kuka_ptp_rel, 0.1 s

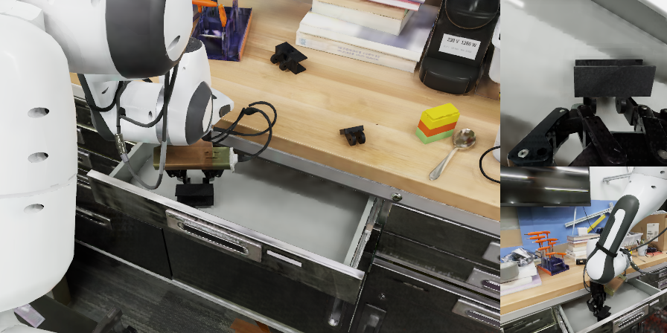R joints 16 31 2 -125 -4 157 -8, 528 178 219, 0 0 -100, -49 87 0, 37. Camera -32 -257 1012, 60 33 -73, 48 -88 0

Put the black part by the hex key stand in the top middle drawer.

PTP_REL {A1 0.09, A2 -0.11, A3 -0.08, A4 -0.11, A5 -0.04, A6 0.05, A7 0.11}
GRIP(60.6)
